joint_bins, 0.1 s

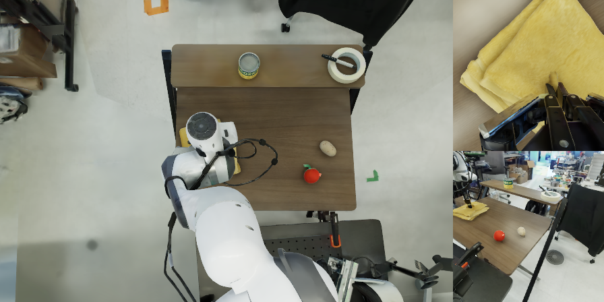R joints 38 53 -14 -97 19 149 48, 596 276 39, 1 1 -100, 57 82 1, 9. Camera 419 225 1095, 16 -1 -99, -2 -100 0

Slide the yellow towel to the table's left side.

127 128 129 128 127 128 129 0
